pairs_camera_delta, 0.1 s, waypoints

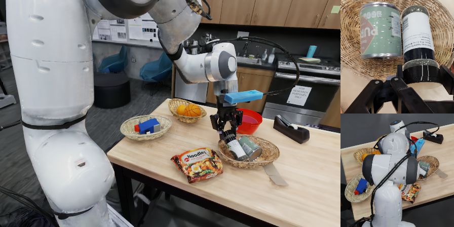R 227 89 696, 10 98 16, -92 16 -36, 55. Camera 497, 2 -87 -49

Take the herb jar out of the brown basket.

position x=+1 y=+5 z=+2 rotation rx=+1.1 ry=+0.4 rz=-0.5 grip=-47
